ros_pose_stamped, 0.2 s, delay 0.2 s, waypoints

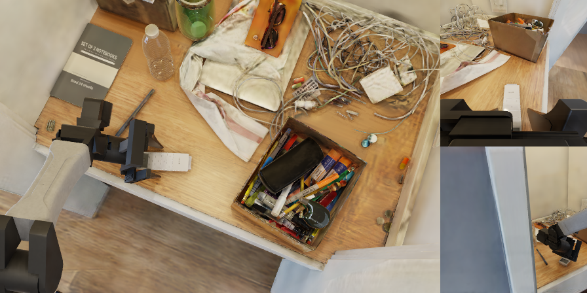R 491 45 24, 34 -75 -56, -91 -41 -1, 68. Camera 360 -186 1007, 23 11 -97, 45 -89 0
pose: {position: {x: 0.4914, y: 0.0448, z: 0.0235}, orientation: {x: 0.741, y: -0.481, z: 0.395, w: 0.251}}
gripper: {position: 0.0683}

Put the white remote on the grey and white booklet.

pose: {position: {x: 0.4939, y: 0.0402, z: 0.0193}, orientation: {x: 0.743, y: -0.482, z: 0.390, w: 0.253}}
gripper: {position: 0.0688}
